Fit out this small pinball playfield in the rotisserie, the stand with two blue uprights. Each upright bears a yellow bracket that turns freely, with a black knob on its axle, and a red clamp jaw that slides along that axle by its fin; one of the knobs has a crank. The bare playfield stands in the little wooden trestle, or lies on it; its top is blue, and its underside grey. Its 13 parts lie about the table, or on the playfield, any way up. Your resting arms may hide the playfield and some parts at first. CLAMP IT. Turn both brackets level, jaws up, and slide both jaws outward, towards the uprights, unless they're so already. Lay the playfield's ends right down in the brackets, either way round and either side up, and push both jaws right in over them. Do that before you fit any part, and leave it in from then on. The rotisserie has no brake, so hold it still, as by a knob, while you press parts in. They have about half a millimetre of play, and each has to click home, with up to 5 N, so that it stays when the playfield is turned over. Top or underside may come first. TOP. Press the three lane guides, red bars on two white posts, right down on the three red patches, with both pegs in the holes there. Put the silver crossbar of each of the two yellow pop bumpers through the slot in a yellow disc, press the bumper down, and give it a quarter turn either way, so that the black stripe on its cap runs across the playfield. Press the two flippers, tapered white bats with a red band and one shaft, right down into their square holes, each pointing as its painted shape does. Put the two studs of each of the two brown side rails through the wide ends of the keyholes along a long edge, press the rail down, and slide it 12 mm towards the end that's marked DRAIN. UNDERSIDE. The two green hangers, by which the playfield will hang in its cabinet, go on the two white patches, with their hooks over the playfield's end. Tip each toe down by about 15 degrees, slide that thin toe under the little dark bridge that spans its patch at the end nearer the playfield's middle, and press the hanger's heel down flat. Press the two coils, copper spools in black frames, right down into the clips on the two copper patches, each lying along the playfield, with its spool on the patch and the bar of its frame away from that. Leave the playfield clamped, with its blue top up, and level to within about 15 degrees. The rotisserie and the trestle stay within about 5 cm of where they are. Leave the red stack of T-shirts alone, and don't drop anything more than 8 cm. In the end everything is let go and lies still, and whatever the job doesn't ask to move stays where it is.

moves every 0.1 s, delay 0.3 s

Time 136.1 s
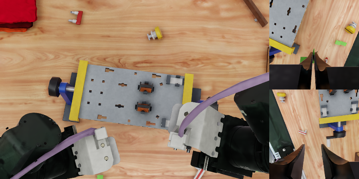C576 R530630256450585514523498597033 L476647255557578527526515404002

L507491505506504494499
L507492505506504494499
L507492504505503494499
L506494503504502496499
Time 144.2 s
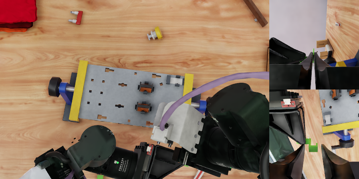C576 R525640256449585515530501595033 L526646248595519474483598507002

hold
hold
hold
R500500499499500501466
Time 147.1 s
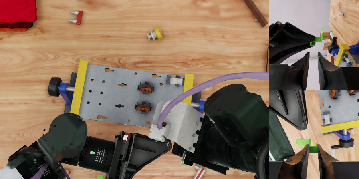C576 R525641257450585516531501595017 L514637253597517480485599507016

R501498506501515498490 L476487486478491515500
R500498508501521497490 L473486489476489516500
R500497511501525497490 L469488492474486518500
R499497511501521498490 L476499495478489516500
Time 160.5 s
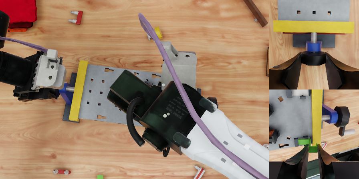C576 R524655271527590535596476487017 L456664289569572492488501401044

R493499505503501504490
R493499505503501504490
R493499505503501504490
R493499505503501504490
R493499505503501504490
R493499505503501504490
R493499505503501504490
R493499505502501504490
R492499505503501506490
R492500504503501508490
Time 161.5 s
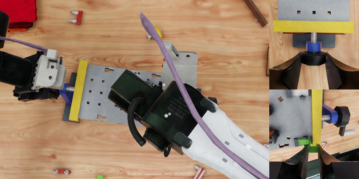C576 R524655271527590535596477487017 L456664289569572492488501401044

R491501504503501510490
R490501504503501511490
R490502504503500513490
R490503503503499515490
R491504502502499515490
R492504501502499513490
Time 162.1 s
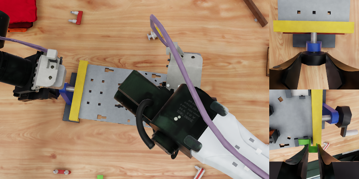C576 R524656271520591536598485485017 L456664289569572492488501401044

R493505501501499511490
R495505500500498510490
R496506499499498509490
R497506499499498509490
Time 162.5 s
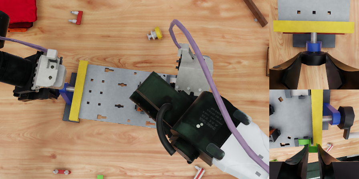C576 R525657271510592538599495485017 L456664289569572492488501401044

R497505498499498506490
R496505498499498504490
R496505499
R496504499
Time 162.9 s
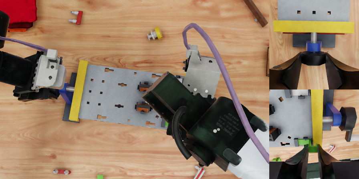C576 R525657271503592539599503485017 L456664289569572492488501401044

R496505498
R496505498
R496505498
R496505498
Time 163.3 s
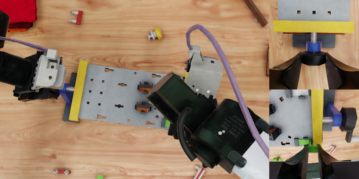C576 R525657271502592539599503486017 L456664289569572492488501401044

R496505498
R496505498
R496504498
R496505498
R496505498
R499502499499500500490
R502500500
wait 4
R500500499500499500517
R500500499500499500517
R500500499500500500516
R507501497499500497500
R508501497500500496500
R508501497500500496500
R507501496499500496500
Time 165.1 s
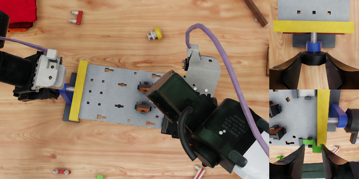C576 R523657272499592539599507487033 L456664289569572492488501401044

R508493496499501496500
R508485496499501496500
R508476496499501497500
R508466496499501497500
R506458494499498496500
R505455489498495495500
R500469482497488493500
R496486474496480491500
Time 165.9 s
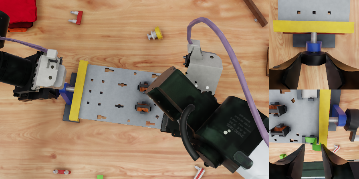C576 R521648273496591542599511487033 L456664289569572492488501401044

R493505469495474489500
R491511471495472489500
R490514474497471490500
R488516476498470490500
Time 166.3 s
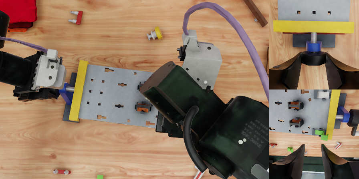C576 R515641269489590542599511503033 L456664289569572492488501401044

R486518476498470491500
R484517478499470492500
R483520479499470492500
R483522479499470491500
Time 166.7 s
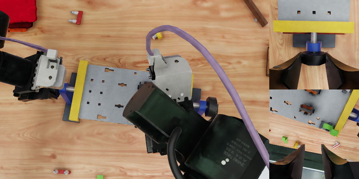C576 R510643264481590539596508526033 L456664289569572492488501401044

R483525479499469491500
R483526479499469491500
R483528480499469491500
R482529480500469492500
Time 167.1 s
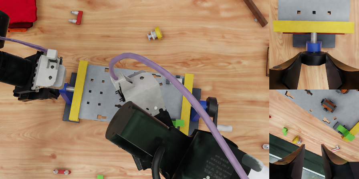C576 R502646258472590535586507551033 L456664289569572492488501401044

R482531480500469492500
R483533479500469492500
R482533480500469493500
R481534480500469493500
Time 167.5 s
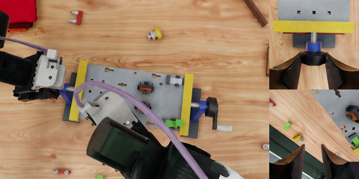C576 R495653253466590527569504572033 L456664289569572492488501401044

R481535480500469493500
R481535479501469493500
R484534480501471494500
R487531481500473494500
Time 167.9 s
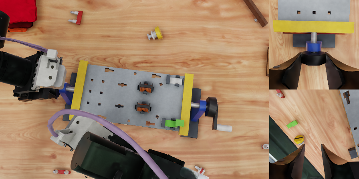C576 R486661248461590518544501590033 L456664289569572492488501401044

R491527484500477494500
R496520489500483494500
R498517489500486494500
R499515490499487495500
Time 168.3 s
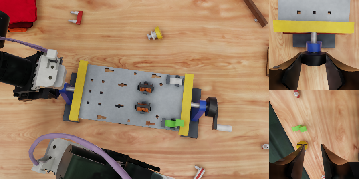C576 R481668243459591510523500597033 L456664289569572492488501401044

R499515490499488495500
R499515490499488495500
R500515489499489494500
R499514489499489494500
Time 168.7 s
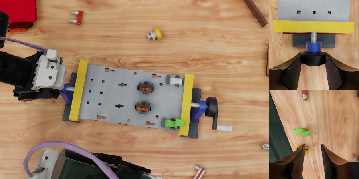C576 R478671242458590507514499599033 L456664289569572492488501401044

R499514489499489494500
R500511491499491495500
R501507493499493496500
R502503495499495496500
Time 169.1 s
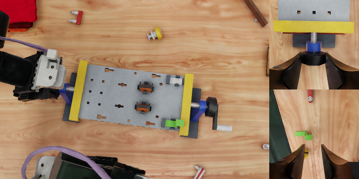C576 R477674240459591504506498600033 L456664289569572492488501401044

R503503495499496496500
R503504495498497495500
R503503495498497495500
R504503495498497496500
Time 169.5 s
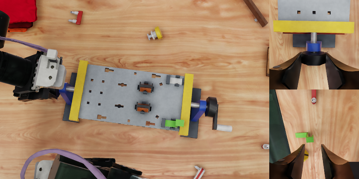C576 R477674240459591504504498600033 L456664289569572492488501401044

R505502495499498496500
R506502496499499497500
R504501498
R502500500
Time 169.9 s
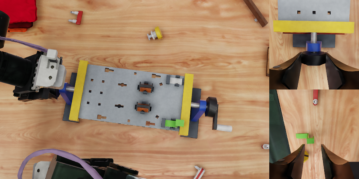C576 R477675239461592502501499600033 L456664289569572492488501401044

hold
hold
R499499501
R499499501
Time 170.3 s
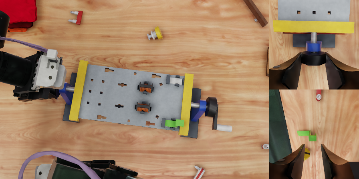C576 R478675238462593501501499600033 L456664289569572492488501401044

R499499501
R499499501
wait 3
R498506501499501501500
R497512500498501502500
R497514500497501502500
R498518498497501501500
R502521498497501499500
R504523498497501498500
R506520498498501498500
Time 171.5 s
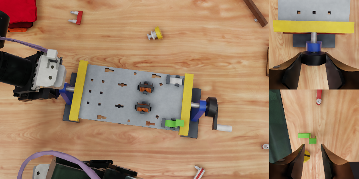C576 R475676238459591500500500600033 L456664289569572492488501401044

R506519498498502498500
R506519498
R505520499
R506520498498502498500
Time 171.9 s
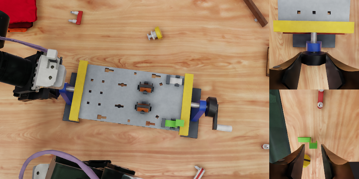C576 R475679238459591499500501600033 L456664289569572492488501401044

R507518498498502498500
R507514498498502498500
R507512498498502498500
R507512498498502498500
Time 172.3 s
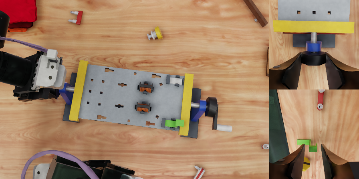C576 R475681238459591499500501600033 L456664289569572492488501401044

R507512498498502497500
R507511498498501497500
R505507499
R503503500
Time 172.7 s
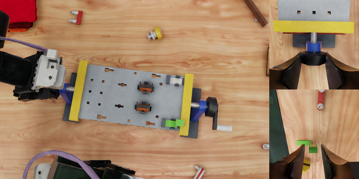C576 R475682238459591499501501600033 L456664289569572492488501401044

R501500501
hold
hold
hold
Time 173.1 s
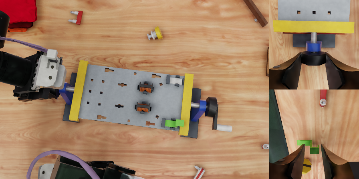C576 R476684238461592498501502600033 L456664289569572492488501401044

hold
R500499500500500500467
R500499500500500500467
R500499500500500500478
R500499500500500500484
R500499500500500500484
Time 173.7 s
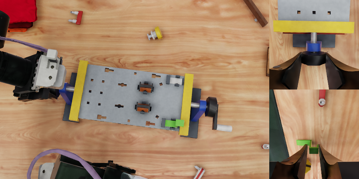C576 R476684238461592498501502600017 L456664289569572492488501401044

R500499500500500500484
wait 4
R500486500
R500473500
R502456502501502500490
R502441505501504502490
R510431514503511502490
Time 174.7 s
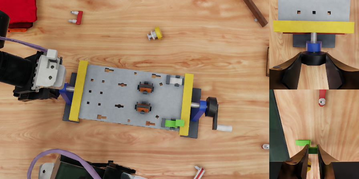C576 R477684237463593498501503600017 L456664289569572492488501401044

R519427522504518501490
R528430528505524498490
R533436531506527496490
R536444531506528494490
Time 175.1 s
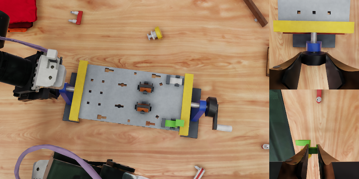C576 R478666241461592501510504599017 L456664289569572492488501401044

R538450531506528494490
R539456531506529494490
R540459531506529494490
R539463531507529495490
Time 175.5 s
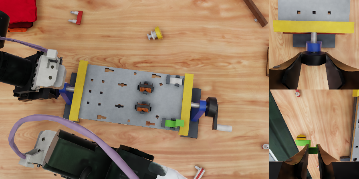C576 R485652250466593513535500594017 L456664289569572492488501401044

R538465531507529495490
R538469531508529495490
R538470532508529495490
R537472532508529495490
